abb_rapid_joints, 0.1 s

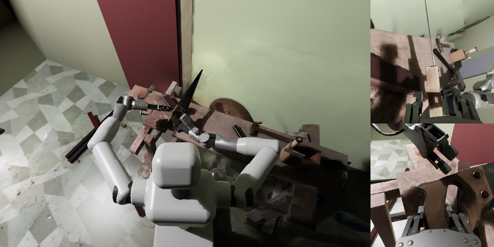R joints 78 42 -107 -111 75 1 -27, 478 57 107, 65 68 -33, 75 -65 12, 37. L joints -81 38 92 -49 -101 54 -60, 547 102 154, 7 -96 -29, -41 -29 86, 54. Camera -162 -29 1145, 52 3 -85, 4 -100 -1
T_ROB_R: MoveAbsJ [77.9,41.7,-106.7,-110.5,74.5,1.4,-26.7], vmax, fine, tool0;
T_ROB_R: g_MoveTo 36.6;
T_ROB_L: MoveAbsJ [-80.8,38.2,92.3,-49.5,-101.4,54.2,-59.5], vmax, fine, tool0;
T_ROB_L: g_MoveTo 53.9;

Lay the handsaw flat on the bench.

T_ROB_R: MoveAbsJ [78.6,43.0,-106.0,-113.0,77.1,3.2,-28.6], vmax, fine, tool0;
T_ROB_R: g_MoveTo 0.0;
T_ROB_L: MoveAbsJ [-82.9,41.1,94.4,-47.4,-96.5,55.5,-67.1], vmax, fine, tool0;
T_ROB_L: g_MoveTo 53.8;
